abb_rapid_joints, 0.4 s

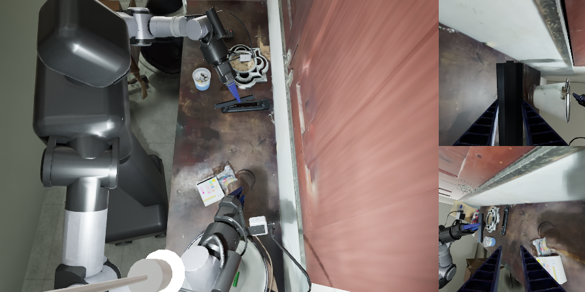R joints 13 -64 -30 -111 -118 66 -83, 354 -303 290, 56 67 -49, 8 -63 -77, 30. L joints -27 42 -12 -107 79 64 53, 427 59 212, 36 -76 -55, -3 -60 80, 35. Camera 251 -472 1117, 7 37 -93, 98 -19 0
T_ROB_R: MoveAbsJ [13.0,-64.2,-29.7,-110.9,-118.1,65.5,-83.5], vmax, fine, tool0;
T_ROB_R: g_MoveTo 30.3;
T_ROB_L: MoveAbsJ [-27.3,41.7,-12.1,-107.1,79.5,63.6,52.8], vmax, fine, tool0;
T_ROB_L: g_MoveTo 35.1;

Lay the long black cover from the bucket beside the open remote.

T_ROB_R: MoveAbsJ [17.0,-65.6,-38.7,-107.6,-114.4,73.3,-88.6], vmax, fine, tool0;
T_ROB_R: g_MoveTo 25.1;
T_ROB_L: MoveAbsJ [-31.3,41.8,-16.0,-108.2,70.6,68.6,47.9], vmax, fine, tool0;
T_ROB_L: g_MoveTo 0.0;
